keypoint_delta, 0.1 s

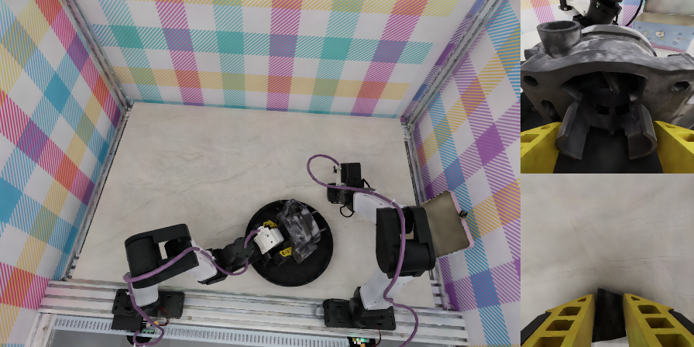R 281 986 471, 0 87 50, 100 0 0, 23. L 75 933 287, 81 32 48, 51 2 -86, 75. Camera 1000, 1 88 48, 100 -1 0

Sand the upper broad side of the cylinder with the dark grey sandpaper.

R501498501508498502491498502 L500500500498500504503500496
